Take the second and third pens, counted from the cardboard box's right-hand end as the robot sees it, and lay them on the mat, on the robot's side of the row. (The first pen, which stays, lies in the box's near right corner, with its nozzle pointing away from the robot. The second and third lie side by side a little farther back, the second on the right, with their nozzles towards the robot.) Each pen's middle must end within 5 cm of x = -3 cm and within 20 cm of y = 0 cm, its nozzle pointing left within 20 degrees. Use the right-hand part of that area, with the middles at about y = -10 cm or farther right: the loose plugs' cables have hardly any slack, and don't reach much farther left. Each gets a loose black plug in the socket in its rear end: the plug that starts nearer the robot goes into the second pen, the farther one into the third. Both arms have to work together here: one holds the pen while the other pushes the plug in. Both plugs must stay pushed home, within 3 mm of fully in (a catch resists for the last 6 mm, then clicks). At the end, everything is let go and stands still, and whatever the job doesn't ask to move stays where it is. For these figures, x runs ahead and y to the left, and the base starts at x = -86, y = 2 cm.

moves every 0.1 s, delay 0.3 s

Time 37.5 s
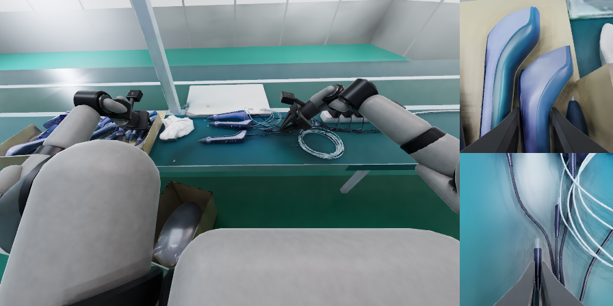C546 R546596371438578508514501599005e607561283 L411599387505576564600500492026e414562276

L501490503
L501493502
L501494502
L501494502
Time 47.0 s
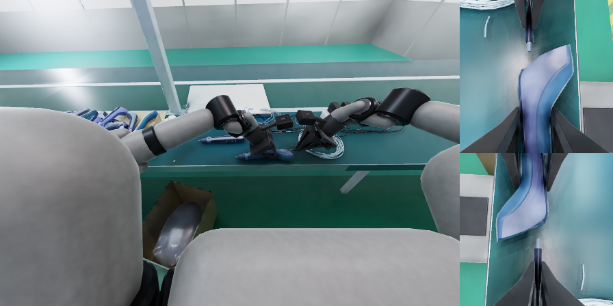C546 R553596345444583502497496600005e621540264 L535600343565576500500500400026e432557296

R518503494
R519504494
R518503495
R516503495
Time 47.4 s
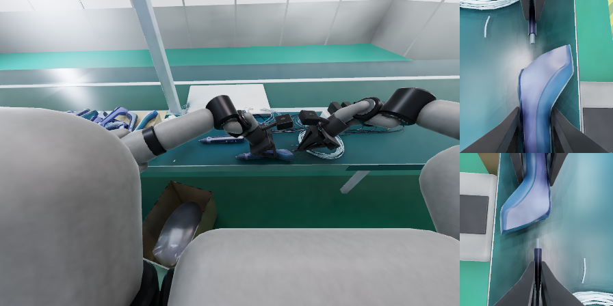C546 R556596344444583502497495600005e621537262 L535600343565576500500500400026e432557296

R511503495
R503504495
R496503496
R494503496
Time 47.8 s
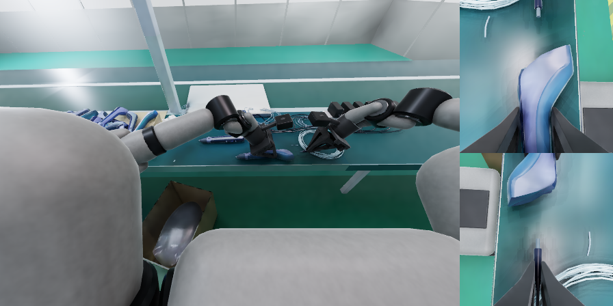C546 R562596343444583502497495600005e621530260 L535600343565576500500500400026e432557296

R492503497
R490502497
R491502497
R495502498
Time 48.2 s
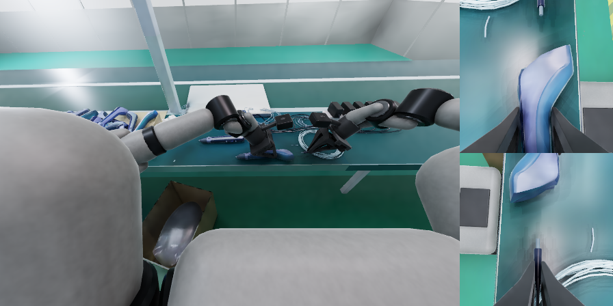C546 R562597342445583502497496600005e621529260 L535600343565576500500500400026e432557296

R498501499
hold
R499501498
R499502498
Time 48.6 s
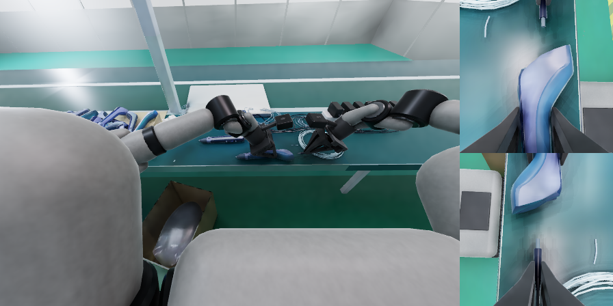C546 R560597342444583502497496600005e621531260 L535600343565576500500500400026e432557296

R499502498
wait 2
R499500497
R497499496
R495499496
R494500497
R493500498
R492500499
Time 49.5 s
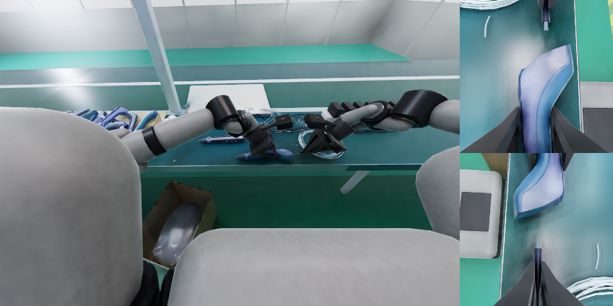C546 R558597341444583502497496600005e621531260 L535600343565576500500500400026e432557296

R491499500
R492499500
R490499498
R490499498
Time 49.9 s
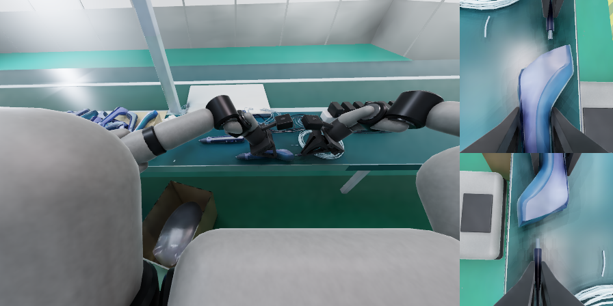C546 R557597340445583502498497600005e621532260 L535600343565576500500500400026e432557296

R490499498e498500503
R490499498e498498503
R491497498
R490498498
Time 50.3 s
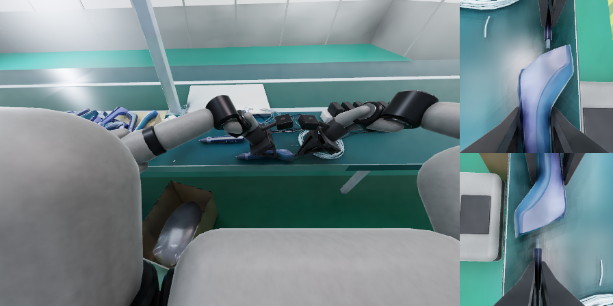C546 R555597341445583502499496600005e621534261 L535600343565576500500500400026e432557296

R488499497
R489499497
R493498497
R493499497
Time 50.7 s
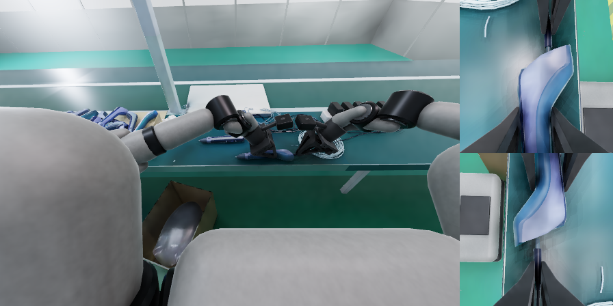C546 R552598341446584503499496600005e621533262 L535600343565576500500500400026e432557296

R493499497
R494499497
R494499497
R494499497
R494499497
R499499498500498502514 L501500500500500500514
R505499498500498502507 L501501500500500500514
R505498498 L500501501500500500513
R508501500 L501498501
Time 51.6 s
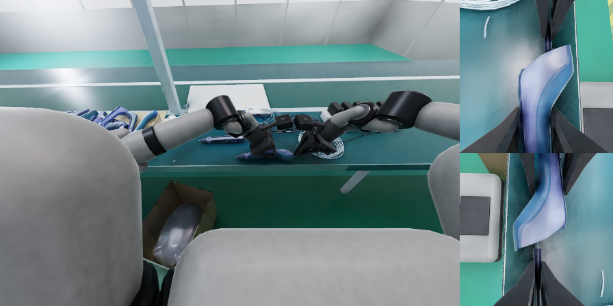C546 R552598341446584503499496600006e620534262 L535600343565576500500500400026e432557296

R505496500 L501489501
R504490500 L501480500
R504483501 L495469502500498499500
R504476502 L490462503501496499500
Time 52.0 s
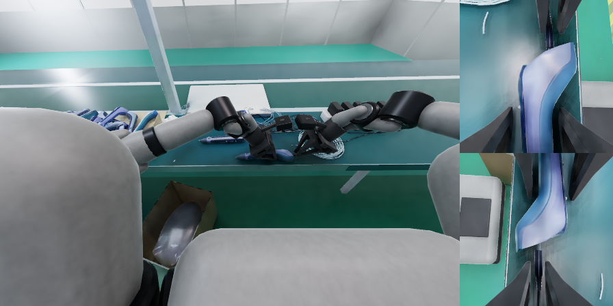C546 R552597340444583502497496600012e620532262 L535601343565576500501499400038e432556296

R504480506500501499500 L476475506501492500500
R502487508499502499500 L468487508501490500500
R499491508499502500500 L464495508500489501500
R496494512499502501500e497505509 L464496506499488501500
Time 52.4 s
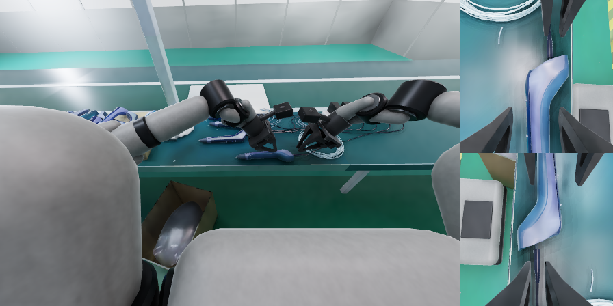C546 R552590341443582502497496600012e620529261 L532590344566575503505499400039e430553295

R496495516500503501500e496507512 L465494506500488500500
R494495518501503501500 L464495507500488500500e481484480
R493496518500503501500 L464497506499488501500e482480480
R494499518499503501500 L464493508500488501500
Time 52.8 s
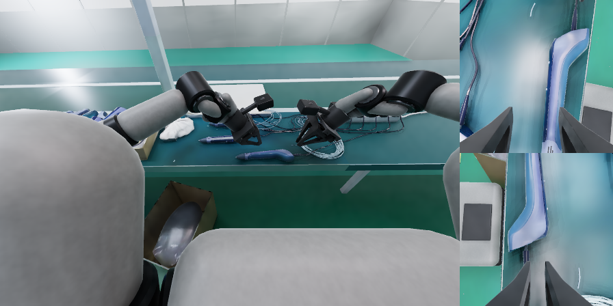C546 R551588344443582502501498600012e620531264 L519586348564575514521500402039e422550289

R493498518500503501500 L465490509502489500500
R493498518500503501500 L465494507501489500500
R493500517499503501500 L464496506500488500500
R493501516499503501500 L465493508500488500500e490473479
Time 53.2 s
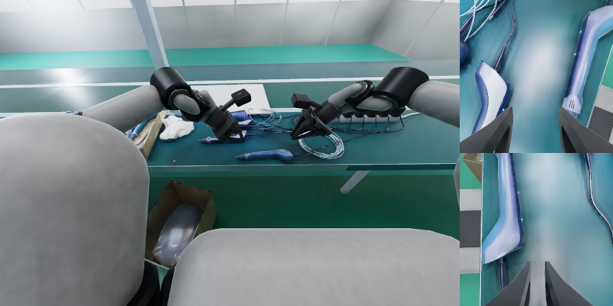C546 R548587351442581505505497600012e618538269 L504584352560576524538499408039e416544282

R492500516499502501500 L465494507500489500500e493471480
R493500517499503501500 L462493509501488501500
R493500517499503501500 L461491511501487501500
R493500517499503501500 L463492512501487500500
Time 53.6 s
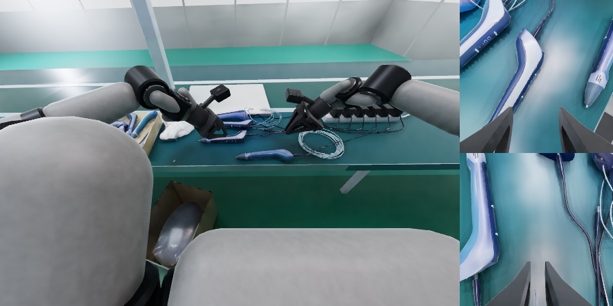C546 R545587358441580508510498599012e615543275 L490583354556576533553498415039e411537274

R493500517499503501500 L463494513501488500500
R493500516499503501500 L464494512501488501500
R493500516499503501500 L464495513500487501500
R492500516 L466494514501488500500
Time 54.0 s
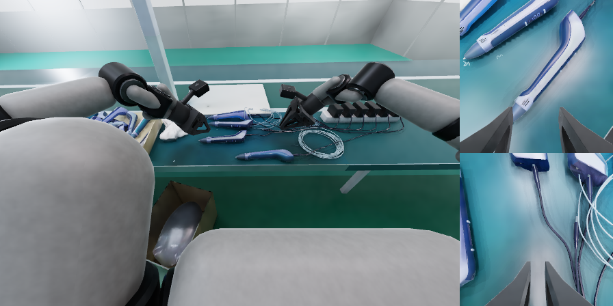C546 R542587365440579510514498599012e612547281 L475581358549576542567499425039e409528267

R493500516499503501500 L466493515501488500500
R494502513 L466493516501488500500
R496505511500502500500 L467494517501488500500
R497506509500502500500 L468494517501488500500
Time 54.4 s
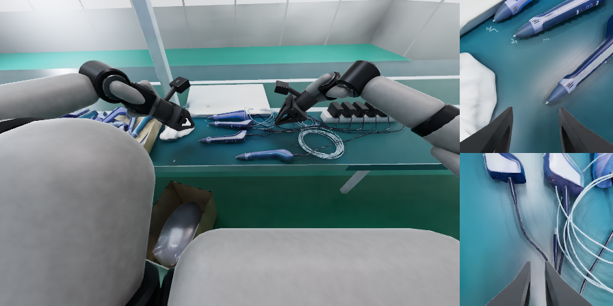C546 R539587371440579512518499598012e608549286 L463580363542577549577499436039e409525265

R499507507 L468496517501489500500
R502509506 L470495518501489500500
R502511504 L470495519501488500500
R501512503 L472496519500489499500
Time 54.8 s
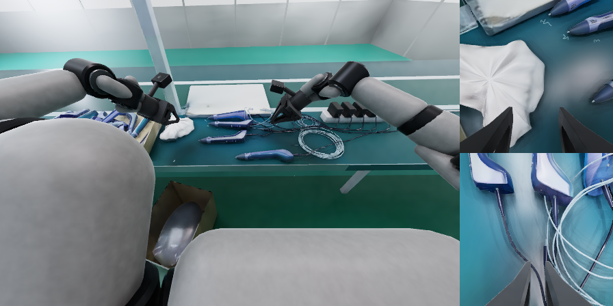C546 R536589375439578513520500598012e604552289 L447579370531577557588499453039e409525265

R501513501 L471494519501489499500
R502513501 L471493519502489499500
R502509502 L471494519501489499500
R503505502 L471495519501489500500
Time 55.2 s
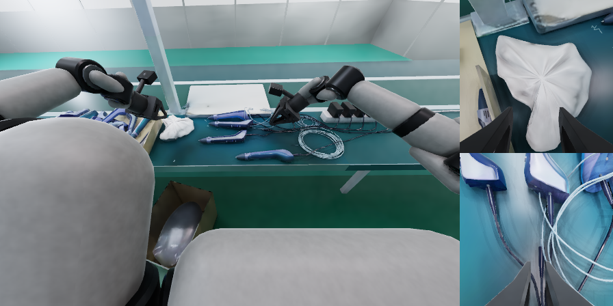C546 R536592376439578513521500598012e604553290 L433580377520577560595500469039e409529268

R502502501 L473495520501490500500
R502502502 L474501520501491500500
R503502502 L476505520502492500500
R502502501 L481508516501494499500
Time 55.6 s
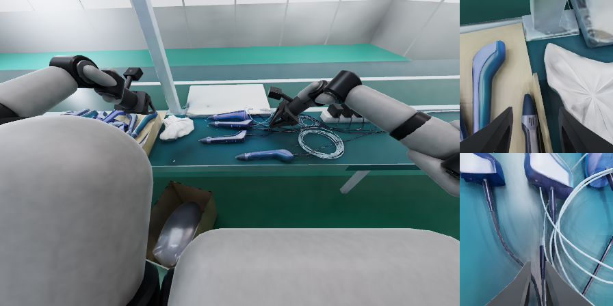C546 R536594376439578513521500598012e603554290 L421579383511577563599499483039e410533272

R502501501 L488509513
R502501501 L495508511
L498508510
L498506508
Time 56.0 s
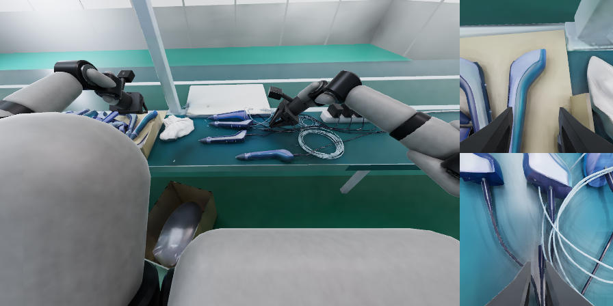C546 R536594377439578513521500598012e603554290 L409584390502577564600500496039e413538279

L499504507
L500503506
L500503506
L500502505
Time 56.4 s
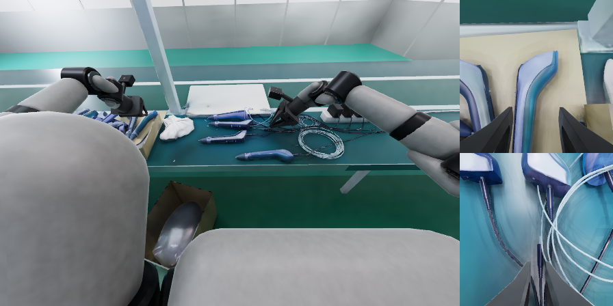C546 R537595377439578514521500598011e603554290 L407588393502577563600500496039e415541282

L500502505
L500502505
L501500504
L503497503
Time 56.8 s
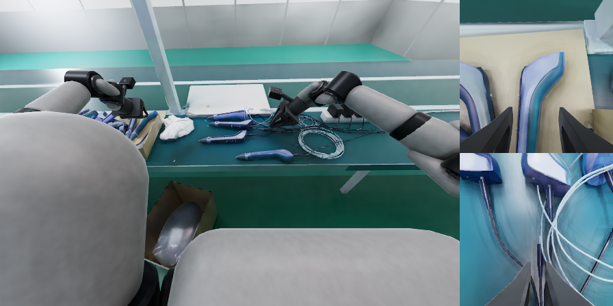C546 R537595377439578514521500598011e603554290 L405591394502577563600500496039e416542283

L503496503
L503496503
L502497503
L502496502
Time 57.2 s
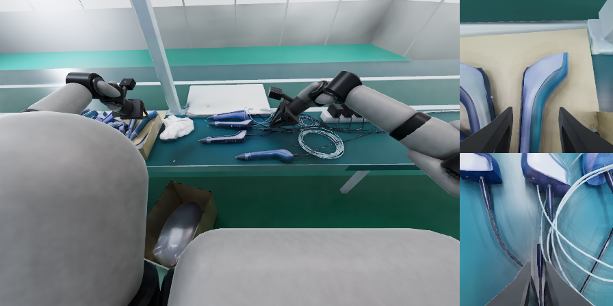C546 R537595377439578514521500598011e603554290 L405592395503577564600500496039e416543284

L501497502
L501497501
L501498501
hold
hold
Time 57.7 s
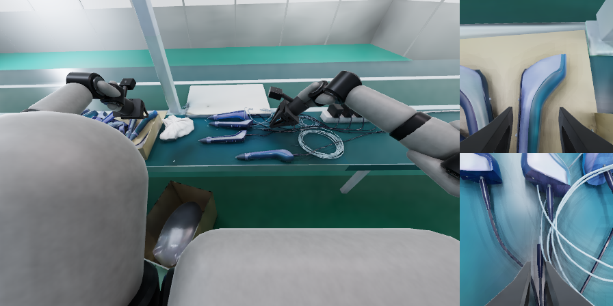C546 R537595377439578514521500598011e603554289 L405592395503577564600499496039e416543284

R499501499 L501504501
R498502499 L500508502
R497503499499501500500 L500513502
R496504500499502499500 L500515500
R495505500 L500518498
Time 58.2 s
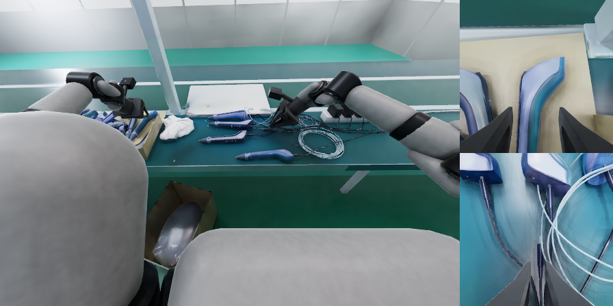C546 R537595377439578513521500598011e603554290 L406591396503576565600499495039e416543284

R496505500 L499518498
R499505501 L499518498
R499506501 L500517498
R499505500 L501513498
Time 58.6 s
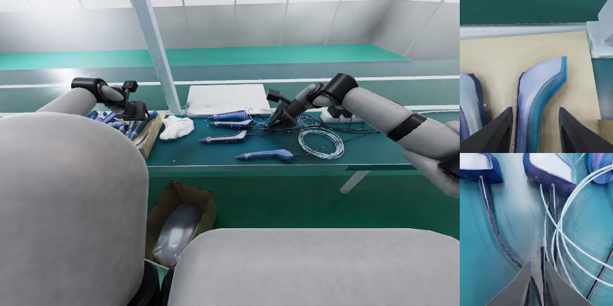C546 R536597376440579513522501598011e603555290 L406595396504576565600499495039e417545284

R498504500 L501509498
R498505501 L500505499
R498507501 L499505498
R498507500 L500505498
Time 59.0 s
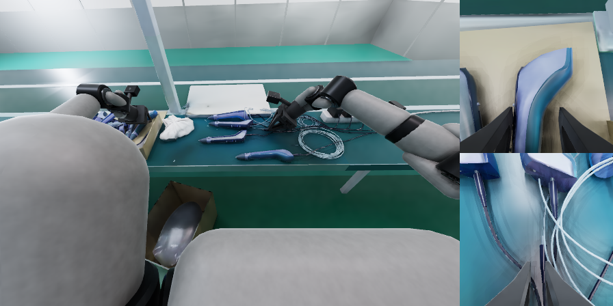C546 R536598376440579513523501597011e603556290 L405599396504576565600499496039e417546284

R498508500 L500504498
R498510499 L500503499
R498509498
R499505499
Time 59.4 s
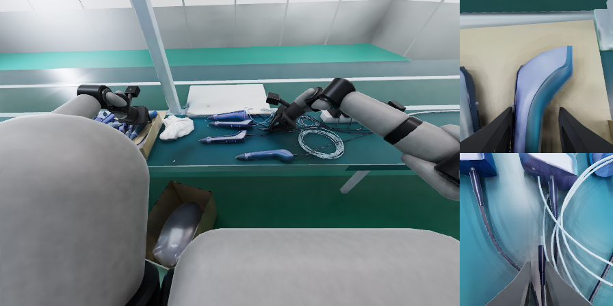C546 R536600377440579514523500597011e603556290 L406600396504576565600499496039e417547284

R499505499
R499505499
R499505499
R499505499
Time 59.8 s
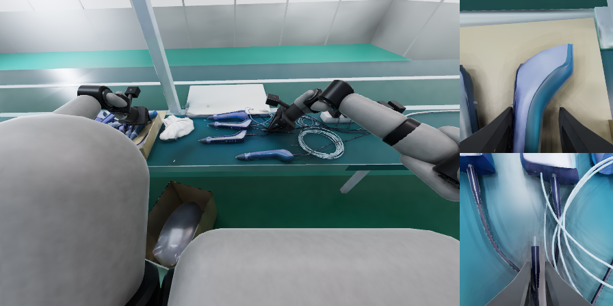C546 R536601377440579514522500597011e602557290 L406600396504576565600499496039e417547284

R499505499
R499505499
R499505499500501500489 L500500500500500500461
R499505499500501500489 L500500500500500500461
R499505499 L500500500500500500475
R499504499 L500500500500500500475
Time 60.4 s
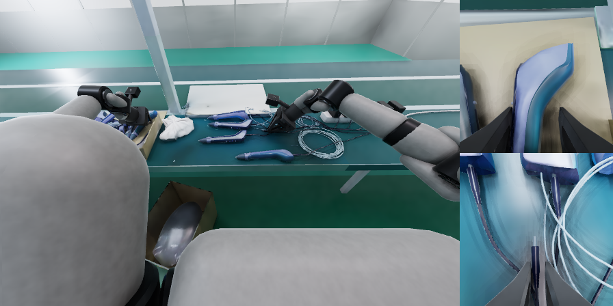C546 R536601377440579514523500597008e602557290 L406600396504576564600499496032e417547284

R499504499 L500500500500500500475
R499504499
R499504499
R499504499
R499504499
R499504499
R499504499
R499504499
R499504499
R499500499 L500493501
R500496499 L501487503
R500493499 L501474505
R500490499 L500462507
R499488498 L503457503
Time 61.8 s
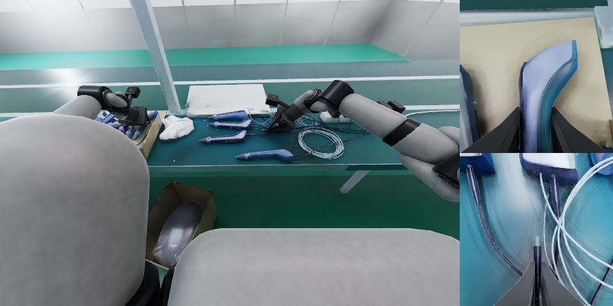C546 R535601377440579514523499597005e603557290 L406600396503577564600499496025e417546285

R500486498 L507456499
R501488499 L508463496
R502488499 L513470491502503501490
R502488498500499501496 L521477485502506501490
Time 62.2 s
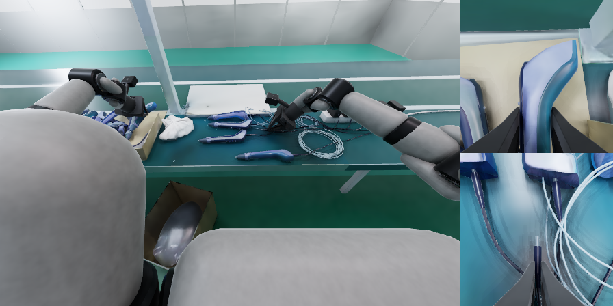C546 R535599376441579514523500597005e603556290 L408589397504577563600498495025e417542285

R503489497 L518484486501506501490
R504490497500498500496 L517495484500506501490
R505490496 L523498481500508501490
R506490497500498500496 L528500480500510501490
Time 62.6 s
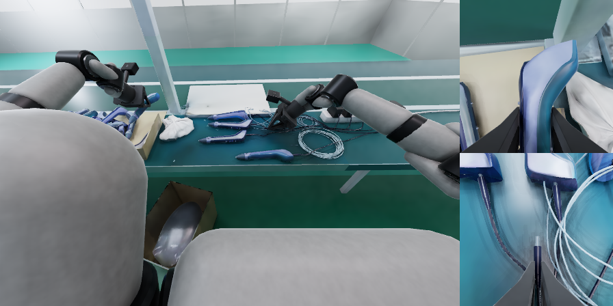C546 R535597376440579514523500597005e603555289 L415579394508576565599498490025e415538281

R509491495500496500496 L526500481500509501490
R511491495500496500496 L528500480500510501490e494493485
R513492495500497500496 L530500480500510500490
R512492494500496500496 L529500481500510500490
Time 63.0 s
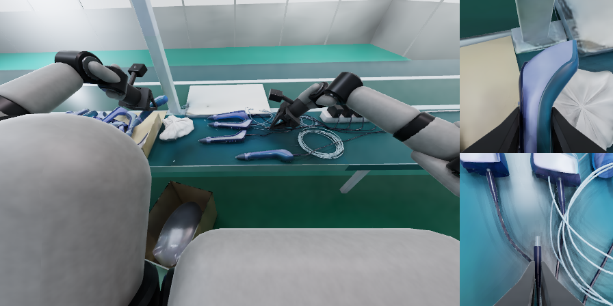C546 R538595374441579512520500598005e605553288 L426578386516576563597499477025e411534275

R512493493500495500496 L529498481500510500490
R512493494500496500496 L531499480500511500490
R513494494500496500496 L531502480500511500490
R512494493499495500496 L531501481500510500490
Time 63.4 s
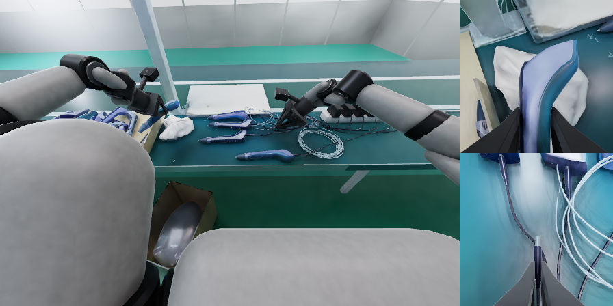C546 R542594372441580509515500599005e607551286 L438578378524576560593500463025e409531270

R512495493499496500496 L530501482500510500490
R513494494500496500496 L532501484500511500490
R514495493500496500496 L534502485500511500490
R513495493499496500496 L533502486500511500490
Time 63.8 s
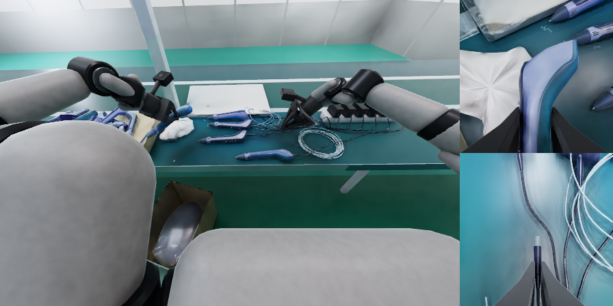C546 R546593370441580505508500600005e609549284 L451579370533576556587499450025e409528266

R513495493499496500496 L535503488500512500490
R513494494500496500496 L537503490500512500490
R514495494500497500496 L538504490500511499490
R514495494499497500496 L538503492500511499490
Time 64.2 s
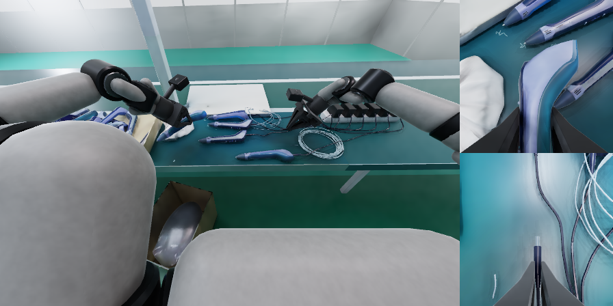C546 R550592368441581502503500600005e611547282 L462580365540576551580500439025e409528266

R514496493499496500496 L538503495500512500490
R513495494500496500496 L539502495500512500490
R513495494499497500496 L540500496501512499490
R513495494499497500496 L540500497501512499490
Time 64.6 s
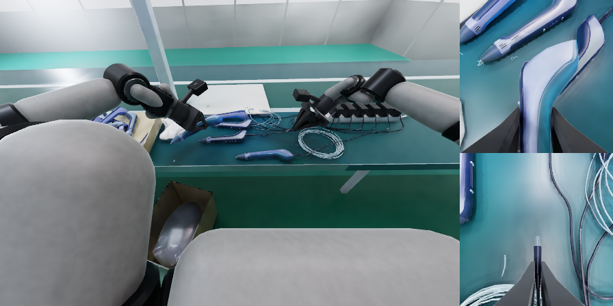C546 R556591365442581498496500600005e613546279 L477583362547576544568499427025e410535271

R513495494500496500496 L540501497500512499490
R511496494500497500496 L538501498501511500490e514507520
R509498494499498500496e502489496 L536501499501511500490e515505520
R508498494499497500496e502489497 L536499499501511500490
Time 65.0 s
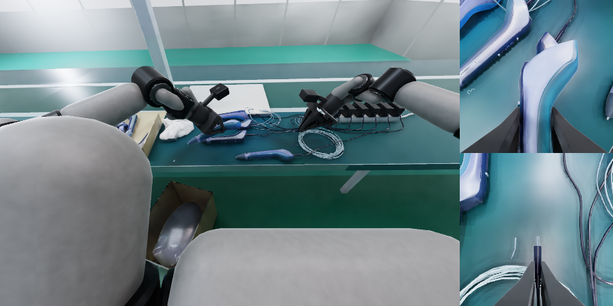C546 R560590363442581495491500600005e614544277 L493585360554576535555499417025e414543279

R507498496 L537498500501511500490
R505497497 L538502497500512500490
R504500495500499500496 L537502498501511499490
R502502496 L536500499501511499490
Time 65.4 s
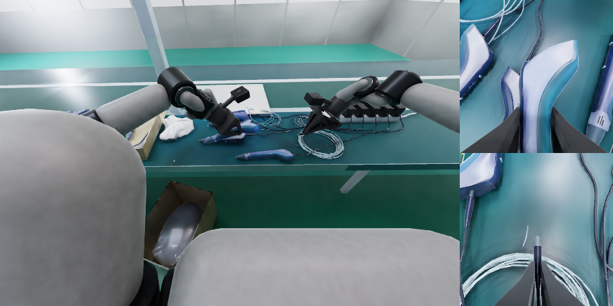C546 R563592360443582492487501599005e615542276 L507587359559576527542499409025e420546287

R499504496 L537500499501511500490
R498505496 L538499499501511500490
R498506495 L533504499501510499490
R499507495e500494498 L525507499501508499490
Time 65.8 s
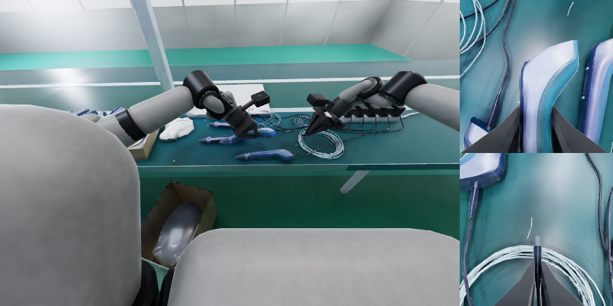C546 R565592359443582491486501599005e615541275 L521590357562577517528498404025e428549294

R498505496e500494499 L517508499500505500490
R497499500 L508508501
R497494503 L504508501
R496495502 L500510500
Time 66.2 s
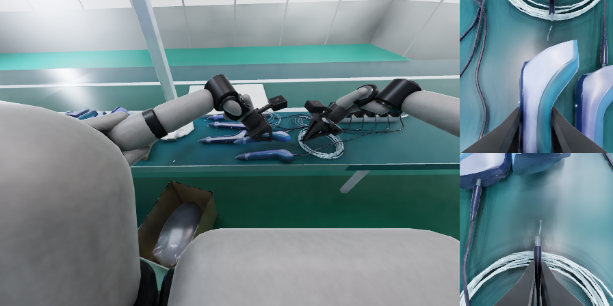C546 R564597356443582490485502599005e616541274 L533593356564576509516499401025e435551300

R496495501 L500510500
R496496501 L500507501
R495496501 L500506502
R493497500 L500506501
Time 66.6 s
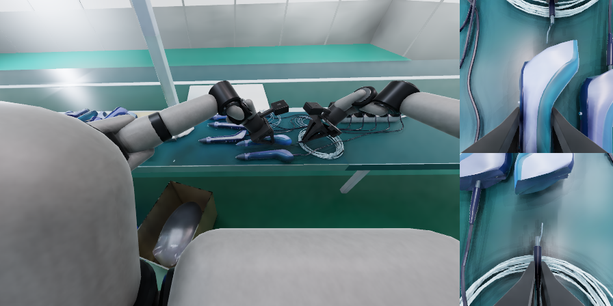C546 R563597357443582491485501599005e616541274 L535597356564576508514499401025e437552300

R492496500 L500507500
R494496500 L500504501
R497496502 L500502502
R497497502 L500500502
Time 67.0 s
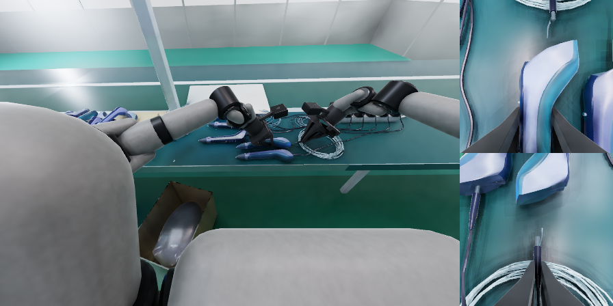C546 R562597356443582491486501599005e616541274 L535600356564576508514499401025e437554300

R497497501
R498497501
R498496501
R499497501
R499498501
hold
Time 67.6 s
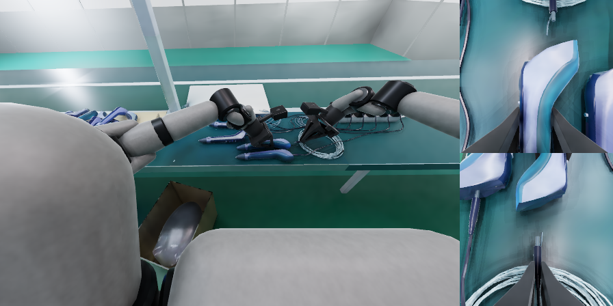C546 R561597356443582491486501599005e615541274 L535601356564576508514499401025e437554300

hold
R497499500
R496500500
R493500500
R492500499
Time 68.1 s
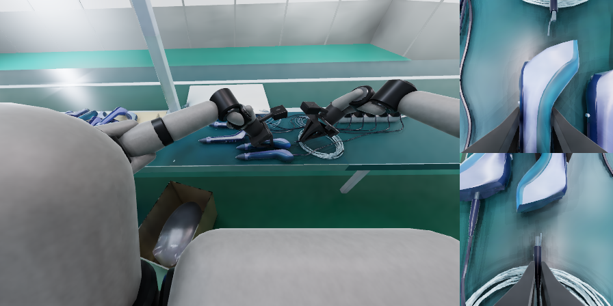C546 R561597356443582491486501599005e615541274 L535601356564576508514499401025e437554300

R492500498
R493501498
R492501498
R491500498
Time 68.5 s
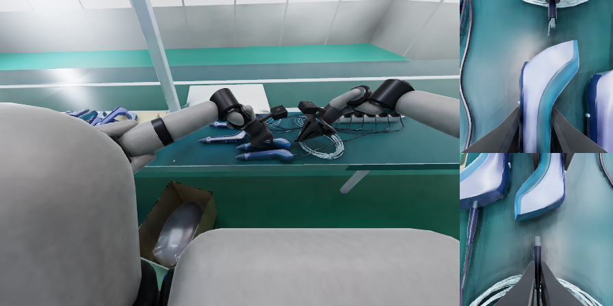C546 R558596356443582492486501599005e615541275 L535601356564576509514499401025e437554300

R490498499
R490499499
R490499498
R491499498
